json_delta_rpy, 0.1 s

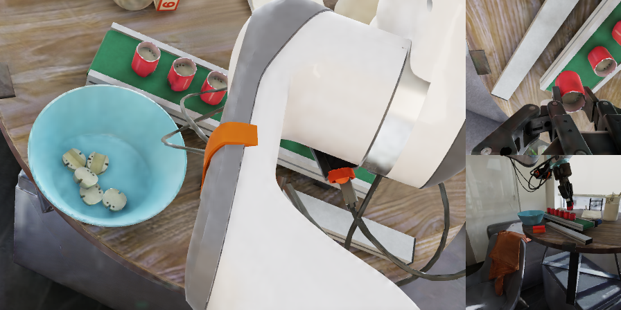R 584 -386 137, 5 -27 -96, 99 15 1, 29. Camera 298 0 711, 40 -34 -85, -14 -94 31

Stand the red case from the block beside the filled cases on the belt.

{"arm": {"position": {"x": 3.4, "y": -4.5, "z": -6.0}, "grip": 0.00}}
